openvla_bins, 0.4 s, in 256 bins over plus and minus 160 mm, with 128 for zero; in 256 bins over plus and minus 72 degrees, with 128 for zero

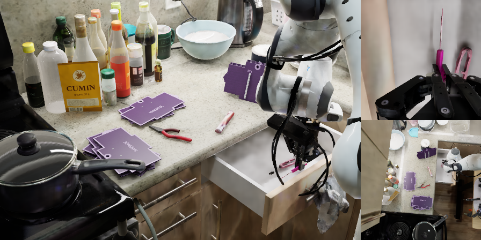R 349 130 1416, 0 85 53, -63 -41 66, 9. Camera 764, 0 -84 -54

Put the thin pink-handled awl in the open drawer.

128 128 128 128 128 128 0
